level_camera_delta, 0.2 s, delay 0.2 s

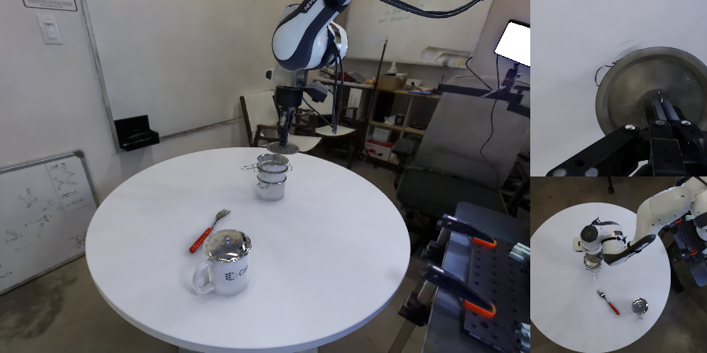R 66 276 742, -2 100 1, -25 1 -97, 2. Camera 463, 2 47 88, 100 -5 0

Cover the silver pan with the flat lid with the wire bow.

R473526510498501497498
